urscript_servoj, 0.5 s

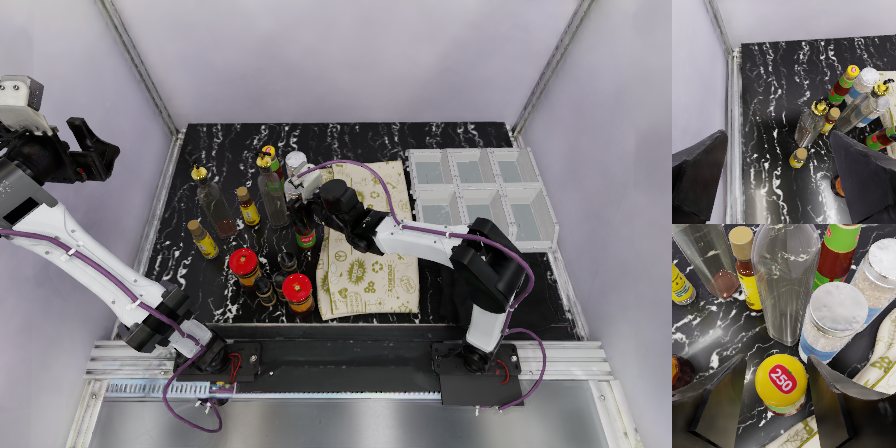R joints 53 104 68 16 0 1, 324 120 171, 58 74 -34, 79 -62 -1, 53. L joints 55 82 127 -78 57 28, 249 438 475, 95 -9 -29, -9 -100 1, 86. Camera -189 13 951, 51 1 -86, 0 -100 -1
servoj([0.9212, 1.8080, 1.1876, 0.2737, 0.0076, 0.0127]) # right
rq_move(100) # right
servoj([0.9582, 1.4301, 2.2193, -1.3584, 0.9932, 0.4841]) # left
rq_move(0) # left

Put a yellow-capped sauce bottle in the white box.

servoj([0.9213, 1.8080, 1.1876, 0.2737, 0.0158, 0.0127]) # right
rq_move(132) # right
